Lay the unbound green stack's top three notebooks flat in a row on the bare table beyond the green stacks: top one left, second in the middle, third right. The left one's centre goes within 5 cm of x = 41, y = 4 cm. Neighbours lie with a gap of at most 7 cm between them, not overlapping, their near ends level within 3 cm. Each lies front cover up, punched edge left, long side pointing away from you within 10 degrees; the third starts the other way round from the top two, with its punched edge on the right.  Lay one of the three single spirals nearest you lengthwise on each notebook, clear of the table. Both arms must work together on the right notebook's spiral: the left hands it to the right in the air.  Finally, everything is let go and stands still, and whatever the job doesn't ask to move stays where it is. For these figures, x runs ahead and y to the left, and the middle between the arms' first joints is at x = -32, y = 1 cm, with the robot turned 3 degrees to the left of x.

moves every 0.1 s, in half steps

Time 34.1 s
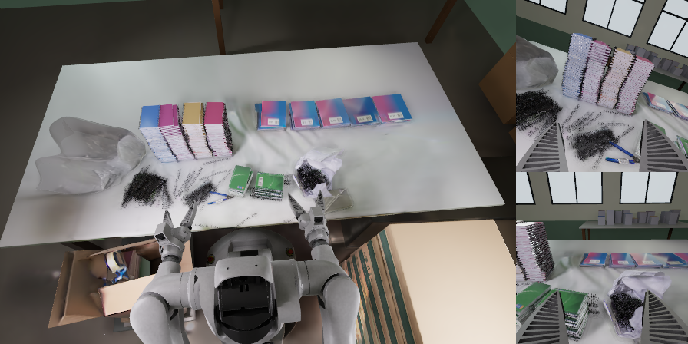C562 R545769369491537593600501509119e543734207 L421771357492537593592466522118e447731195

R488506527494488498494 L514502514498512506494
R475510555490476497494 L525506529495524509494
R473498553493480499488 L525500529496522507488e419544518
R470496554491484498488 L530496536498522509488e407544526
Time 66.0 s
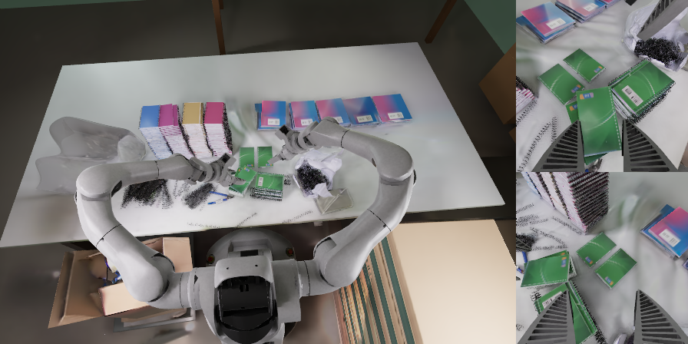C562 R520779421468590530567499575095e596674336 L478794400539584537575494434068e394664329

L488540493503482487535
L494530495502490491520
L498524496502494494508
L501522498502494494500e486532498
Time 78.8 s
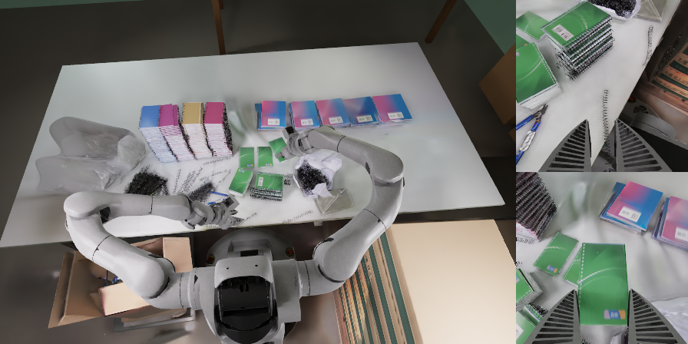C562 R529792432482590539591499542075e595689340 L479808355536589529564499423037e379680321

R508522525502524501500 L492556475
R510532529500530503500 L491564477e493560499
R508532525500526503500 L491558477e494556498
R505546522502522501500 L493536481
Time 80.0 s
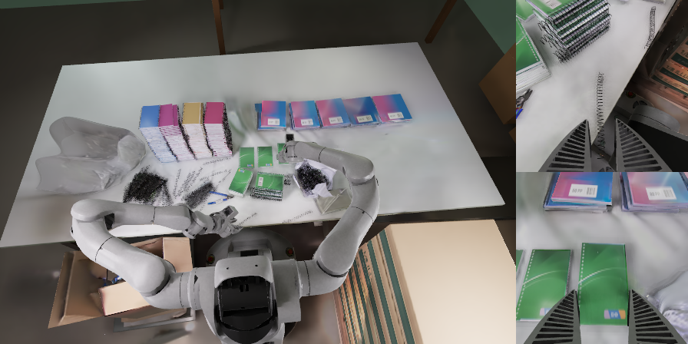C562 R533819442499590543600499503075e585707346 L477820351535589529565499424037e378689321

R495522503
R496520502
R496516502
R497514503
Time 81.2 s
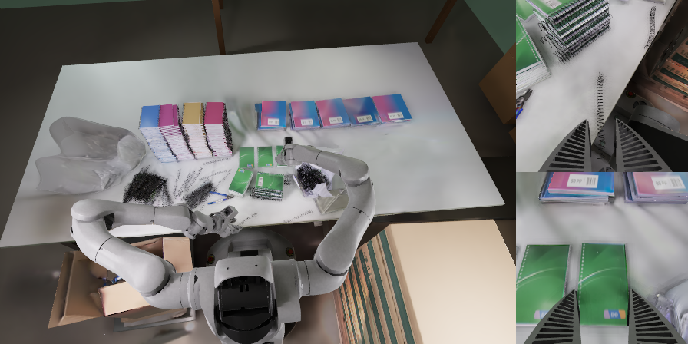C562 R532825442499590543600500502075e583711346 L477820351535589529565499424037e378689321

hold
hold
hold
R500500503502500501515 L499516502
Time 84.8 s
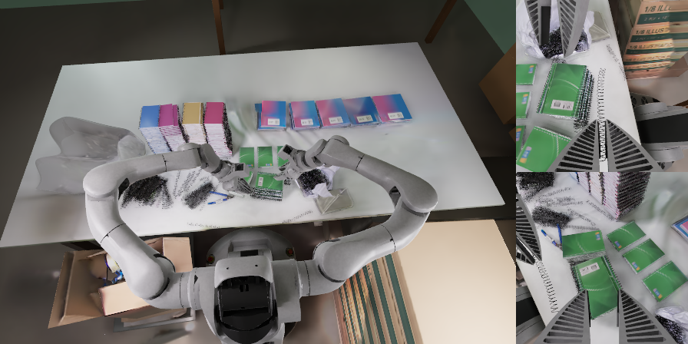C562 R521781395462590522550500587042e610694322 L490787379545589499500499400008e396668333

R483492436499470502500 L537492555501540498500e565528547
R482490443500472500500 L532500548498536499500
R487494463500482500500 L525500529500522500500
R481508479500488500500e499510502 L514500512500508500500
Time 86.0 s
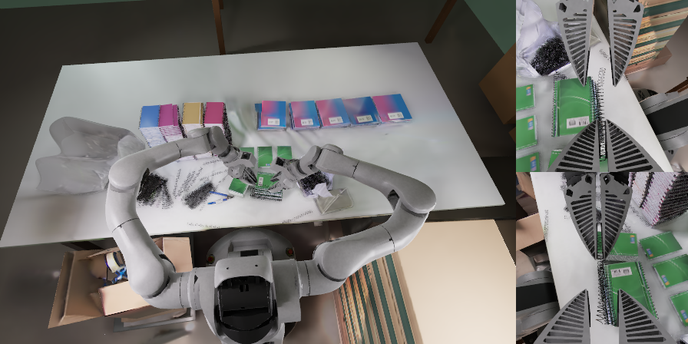C562 R513784384458590513529499596042e610696322 L495786387544589490479499402008e407672340

R491512498
R491514498
R491514498
R494508495498500499494
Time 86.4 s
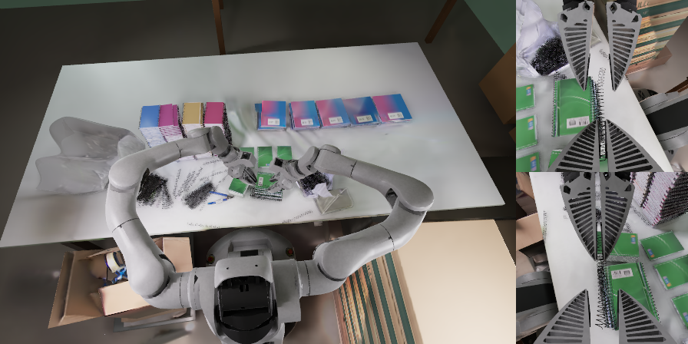C562 R512786385458590513529499596040e609696323 L495786387544589490479499402008e407672340

R497504495498500499494
R500504494497500500488
R500502494499500502488
R500502497499500502488
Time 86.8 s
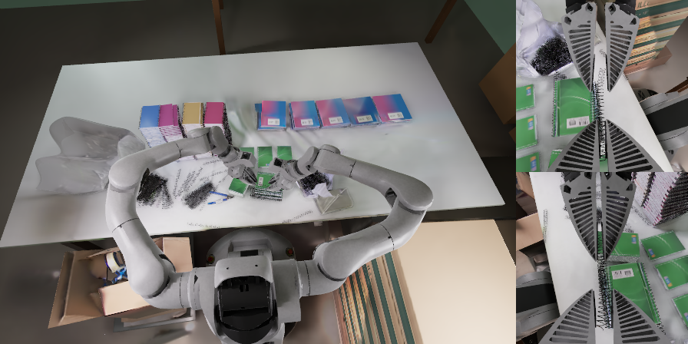C562 R512787385458590513529500596022e609696323 L495786387544589490479499402008e407672340

R500502497500500500488
R498502499500500500489
R498502499500500500492
R500502497500500500494
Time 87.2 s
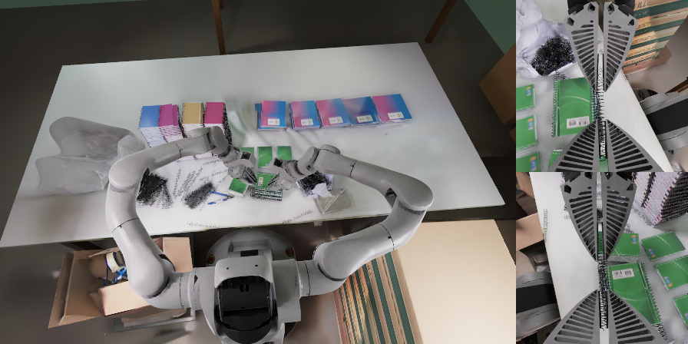C562 R512787384458590513529500596009e609697323 L495786387544589490479499402008e407672340

R500500497500500500495
R498500499500500500495
R498500499500500500495
R500500500500500500504
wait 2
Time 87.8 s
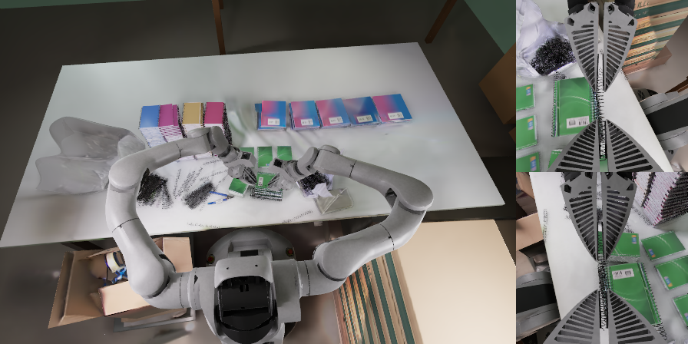C562 R512787384458590513529499596009e609697323 L495786387544589490479499402008e407672340

hold
L500500500500500500522
L500500500500500500522
L500500500500500500514
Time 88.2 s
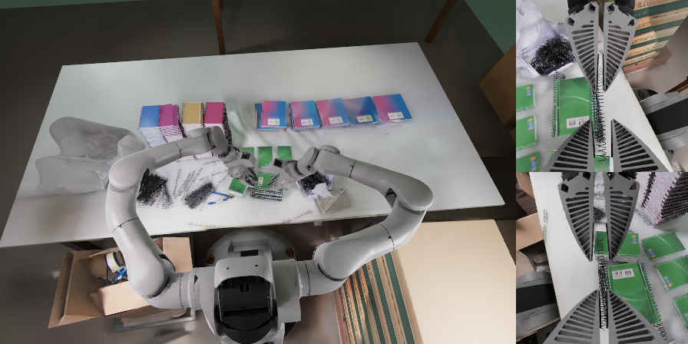C562 R512787384458590513529499596009e609697323 L495786387544589490479499402027e407672340

hold
hold
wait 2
L486476504
L469452508
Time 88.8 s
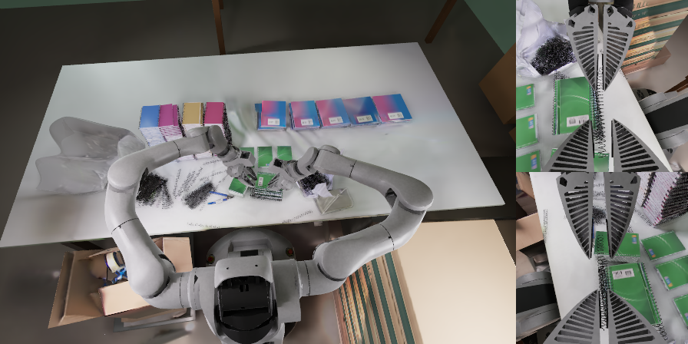C562 R512787384458590513529500596009e609697323 L493784387544589489479499402027e406671339

R509502523500512500500 L452468491501498498509
R518504547500526500500 L442496472501496498509
R523504553501526498500 L444510471500496500505
R523506553498526499500 L445510472
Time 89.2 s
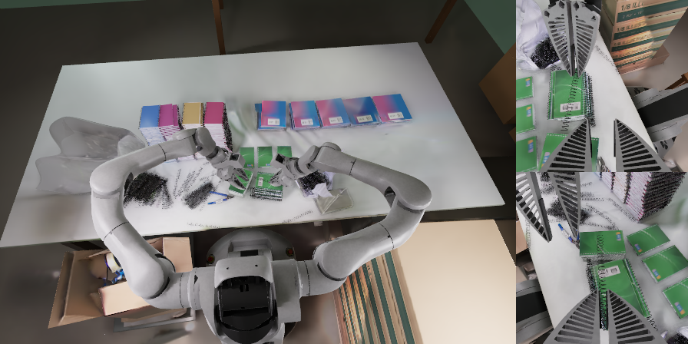C562 R514787391460590519543500590009e608697325 L484782382545589490481499402035e397669333

R523504559500530500500 L439512467502496501500
R523504553501526498500 L446510470
R524506552501526498500 L446510470500494500500e445516459
R525504558501528498500 L439514467500494500500e442520454
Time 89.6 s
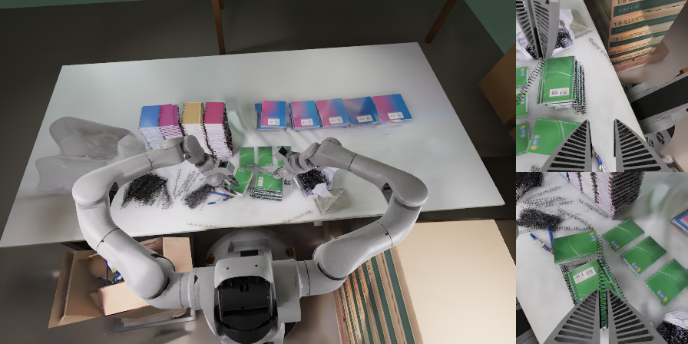C562 R518788400464590525558500582009e607697327 L475784377545589493482501402035e388670327

R521504552501526498500 L442516464497494500500
R520502554500526500500 L443514465497494500500
R522502561500528500500 L442512464
R519500555503526500500 L447510466500496500500
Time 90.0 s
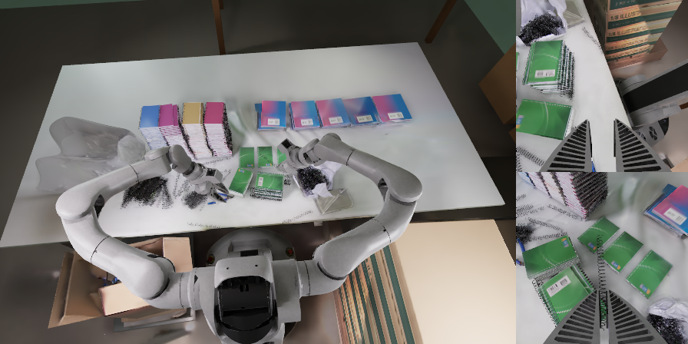C562 R522790411470590531572501569009e604698330 L463788370545589493486499401035e379672318

R517502554503526500500 L449512467
R519502561500528500500 L443514465500496500500
R518500557500526500500e480516520 L449512467
R517502554503526500500e482520519 L452520470500496500500e469524450
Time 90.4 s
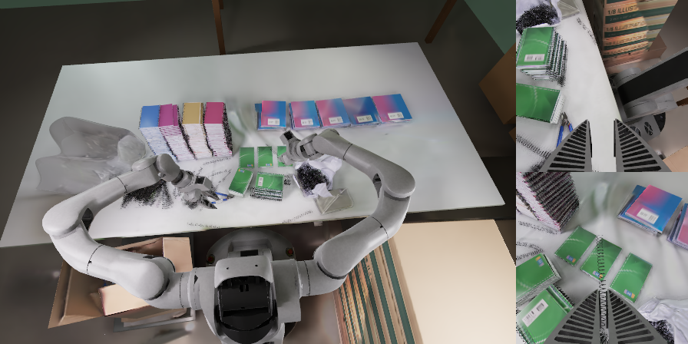C562 R526789423477590537585500552009e600699334 L451791363545589495488500401035e371675307

R525520548498528499500 L449530467500496500500
R520512548500526500500 L456532465
R514514548503526500500 L460540469498496499500
R514524548502530501500 L461552472
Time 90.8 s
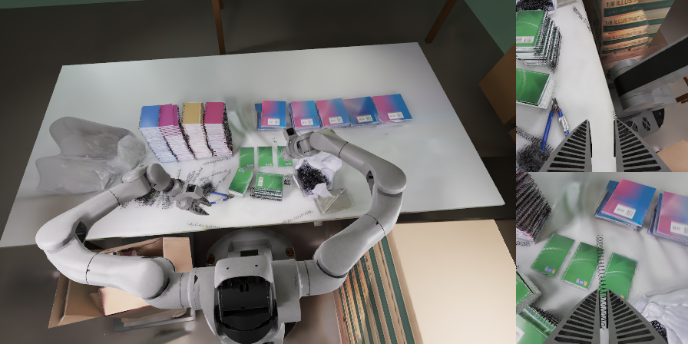C562 R529794431485590541594500535009e597702338 L443798358545589496490500400035e367680300

R513526540500526500500 L465548476
R513540534500526500500 L470550480
R510558532500528500500 L470560480
R508560525500526500500 L473558480
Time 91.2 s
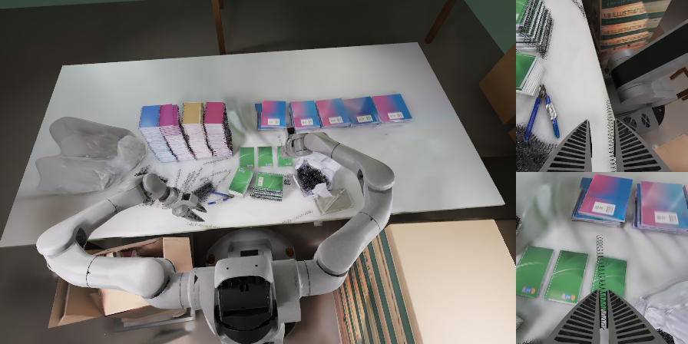C562 R531802438492590543599501517008e592707341 L436808354545589496491500400035e366684297

R507562516500522500500e475548508 L474552481
R507562514501520498500e475548505 L477548483
R508562506498518499500 L480544483e504506511
R504548508500514500500 L483536486e504502514
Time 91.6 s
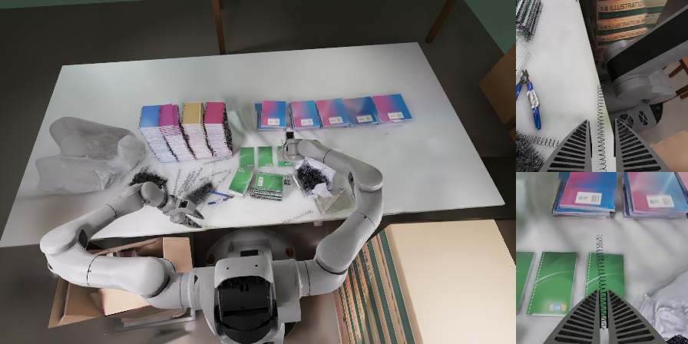C562 R532813441498590544600501504008e587714342 L432818351545589495491499400035e366687298

R505532507500510500500 L489518501
R505526504 L496508502
R503524503 L497504497
R502520501 L500502497
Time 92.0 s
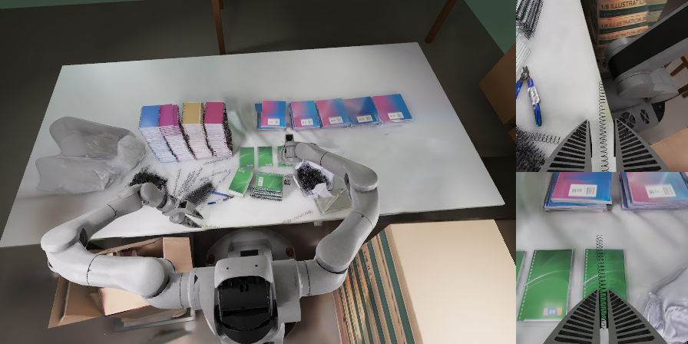C562 R532819441499590543600501501008e585717342 L431819351545589496491500400035e366686299

R503516503 L500502497
R506512505 L498502496
R506512505 L498502496e505488512
R503510505 L500502497e507486516
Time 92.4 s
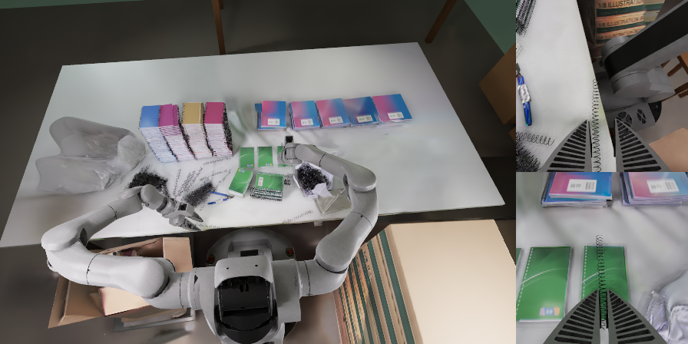C562 R532821441499590543600501501008e585718342 L431820350545589495491499400035e367686300

R503510505 L503488518
R503508505
R505504504 L499504492
R505500504 L500502494
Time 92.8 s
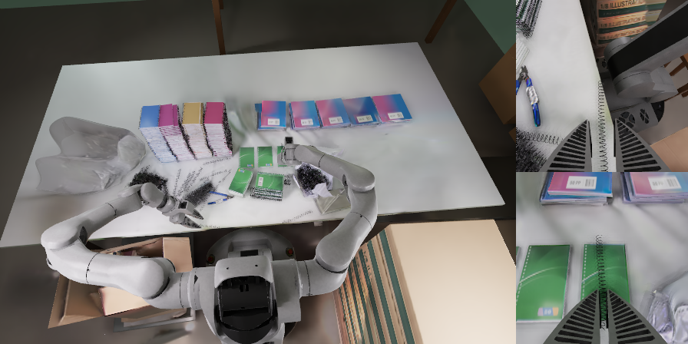C562 R532823441499590543600501501008e584719342 L431820351545589495491500400035e367685301

R505500507
R505500507
R505498504
hold
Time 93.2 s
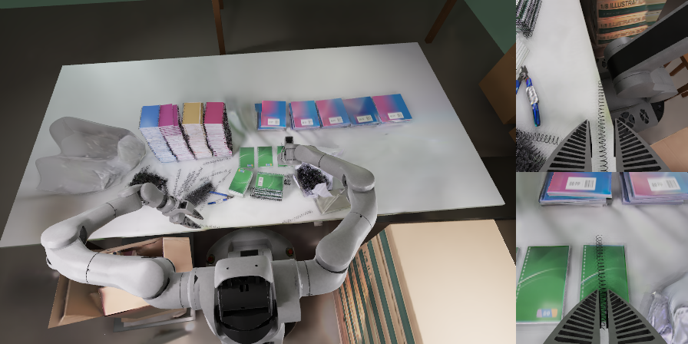C562 R532823442499590543600501501008e584719342 L431820351545589496491500400035e367685301

hold
hold
hold
R502500501500500500521 L497518500500496500500
R502500501500500500521 L496534502500494500500
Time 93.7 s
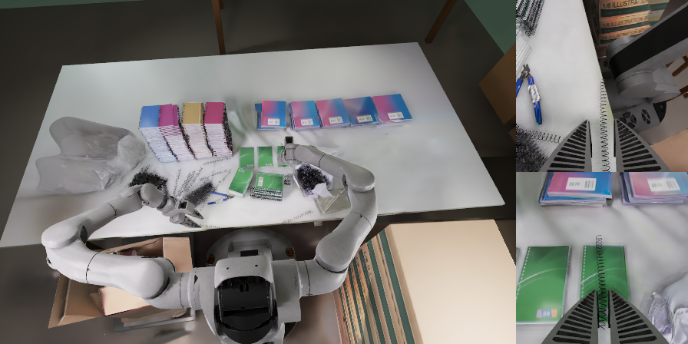C562 R532823442499590544600501501020e584719342 L431821352545589497493500400035e367685302

R502500501500500500514 L497530495
R500498500 L501518493
R500476497 L501508496498500499494
R500452494 L500504497498500499494e507490514
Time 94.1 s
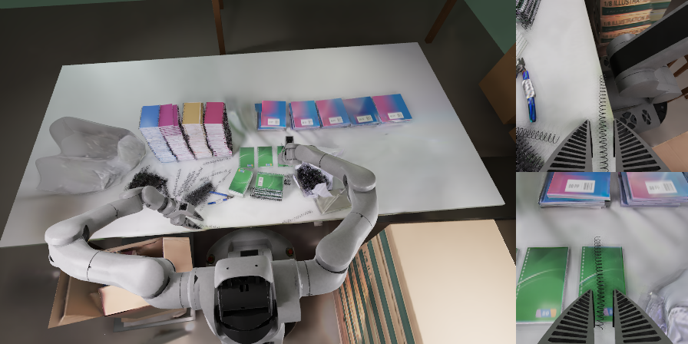C562 R533820441500590544600500501028e586718342 L431825351546589496494499400031e368686304

R496436489497486500509 L500502497500500500488e508486515
R494430485497470500509 L499494510502500501488
R499428486497464500505 L501494508502500501488
R501430483496462499500 L499498502500500500490
